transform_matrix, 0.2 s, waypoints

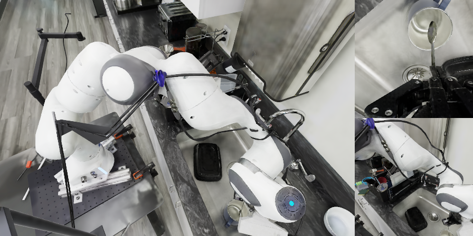R 447 -472 65, 18 19 -97, -69 72 1, 4. Camera 120 -489 841, 32 51 -80, 85 -53 0
matrix: -0.700 -0.690 0.184 0.447 -0.665 0.723 0.186 -0.472 -0.261 0.008 -0.965 0.065; gripper: 0.004

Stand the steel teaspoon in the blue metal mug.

matrix: -0.679 -0.697 0.231 0.445 -0.659 0.718 0.226 -0.477 -0.324 0.001 -0.946 -0.002; gripper: 0.000
